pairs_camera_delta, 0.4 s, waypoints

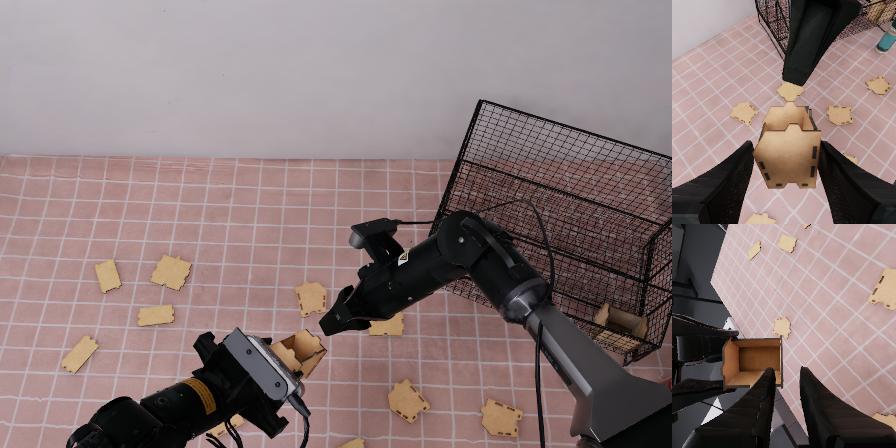R -1 125 771, -68 50 54, 55 -14 82, 20. L -73 173 745, 53 -12 84, 68 65 -33, 51. Camera 939, 1 -47 -88

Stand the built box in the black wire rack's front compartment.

R: position x=-1 y=+0 z=-2 rotation rx=+0.5 ry=-0.7 rz=+0.5 grip=+1 | L: position x=+5 y=-3 z=+0 rotation rx=+0.7 ry=+0.8 rz=-0.1 grip=-11
